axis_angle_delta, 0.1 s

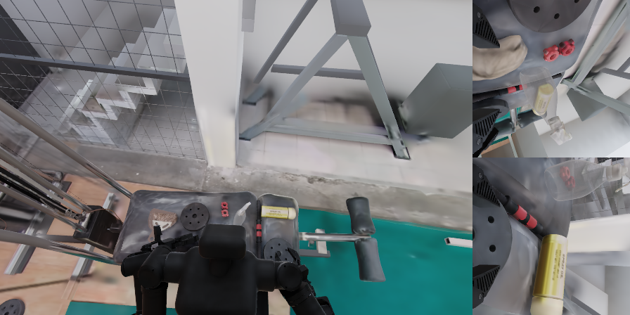R 167 -312 54, 80 41 -45, 43 -90 -6, 74. L 199 168 143, 45 -80 -40, -27 -55 79, 76. Camera -102 -47 1400, 55 2 -84, 6 -100 2

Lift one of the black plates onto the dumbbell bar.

right position: -5.0 -1.1 -0.3; rotation: 0.93 -0.23 -0.29 19.0; gripper: 6.1
left position: -1.6 -7.0 -1.2; rotation: -0.86 0.50 -0.08 12.7; gripper: 6.6
